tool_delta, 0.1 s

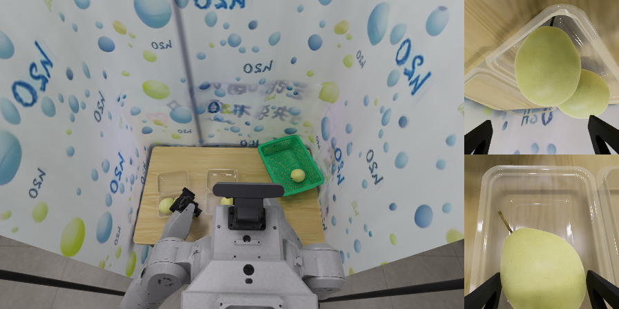R -18 1284 500, -67 74 6, 3 -5 100, 75. L -273 1227 483, -38 82 43, -56 17 -81, 83. Camera 1343, 0 85 53, 100 1 0

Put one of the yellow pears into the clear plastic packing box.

R496498506501500501515 L500500500
